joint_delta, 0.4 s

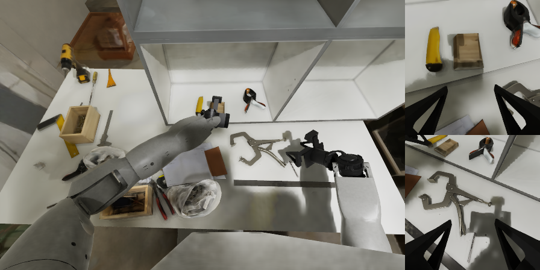R joints 21 -17 -18 111 13 -37 53, 448 -356 114, 61 35 -71, 50 -87 0, 85. L joints 34 26 -62 -88 84 35 -49, 621 -7 94, 54 -17 -82, -22 -97 6, 89. Torso joints -66. Base. Head 0 62. Camera 159 60 797, 47 0 -88, 0 -100 0

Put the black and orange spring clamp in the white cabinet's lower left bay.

R500500500500500500500501 L459558493398498492471501 B500500500
